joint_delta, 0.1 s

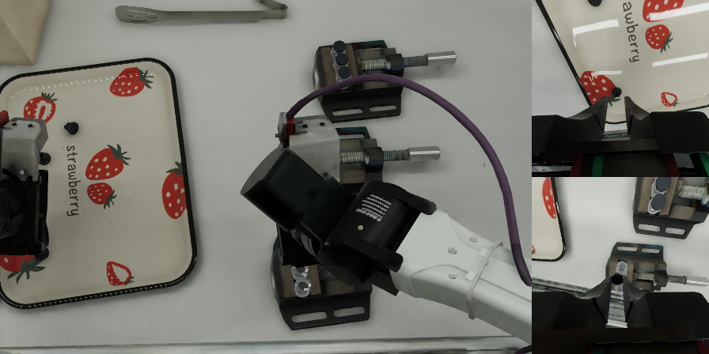R joints 55 87 64 -43 16 41, 209 -47 111, 44 17 -88, 20 -98 -8, 17. L joints -2 69 40 -39 0 1, 228 296 56, 37 -3 -93, -5 -100 1, 25. Camera -5 5 857, 37 -2 -93, -1 -100 2

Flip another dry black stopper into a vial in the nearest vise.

R506520523472523492483 L493491493512492487501
